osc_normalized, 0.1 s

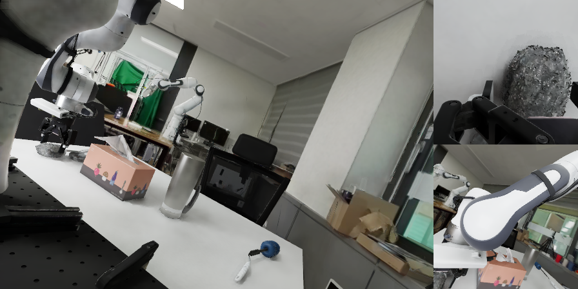R 409 463 32, 0 -1 -100, -25 97 -1, 84. Camera -148 -456 341, 90 43 -4, 41 -82 40

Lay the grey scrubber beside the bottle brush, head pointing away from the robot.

[0.000, 0.000, 0.000, 0.000, 0.000, 0.000, -0.99]
